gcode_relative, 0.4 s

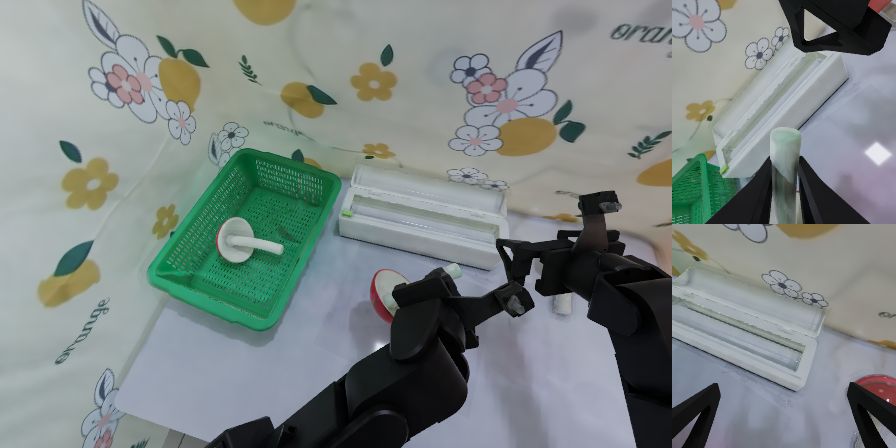R 431 -279 192, 78 11 -62, 14 -99 0, 99. L 370 -125 191, 75 -38 -54, -66 -53 -54, 19. Base. Camera 220 24 610, 51 1 -86, 0 -100 -1

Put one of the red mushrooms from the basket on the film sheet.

T2 G91 G1 X-44.2 Y-45.0 Z-71.4 A9.4 B-5.7 C-8.1 S0.0
